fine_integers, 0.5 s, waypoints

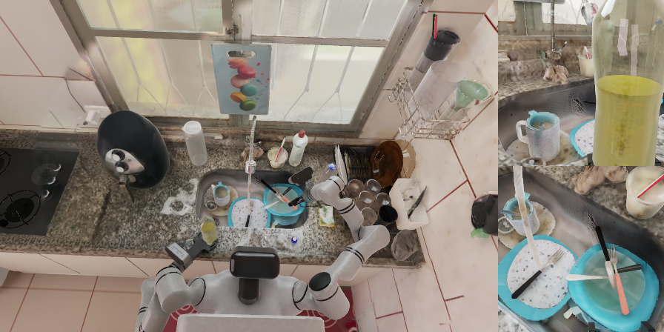R 413 -198 133, 29 21 -93, 59 -81 0, 56. L 266 177 32, 77 -56 -31, -58 -81 0, 61. Camera -151 10 1281, 54 0 -84, 4 -100 2
41265,-19774,13335,-28381,-9197,-5310,5578,26603,17669,3181,21723,-6994,15813,6063

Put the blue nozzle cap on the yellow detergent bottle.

27674,-20104,5174,-27190,-15669,-114,5613,26582,17602,3290,21705,-7004,15815,4490
